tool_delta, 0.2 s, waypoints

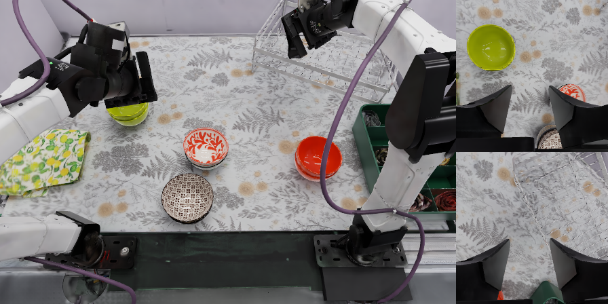R 183 513 611, -36 73 58, 79 -9 61, 63. L -203 516 450, 7 70 72, 98 -17 6, 60. Camera 706, 0 87 50, 100 0 0

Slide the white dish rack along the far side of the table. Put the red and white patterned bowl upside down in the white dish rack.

R506512515524504482486 L457555461497485483484
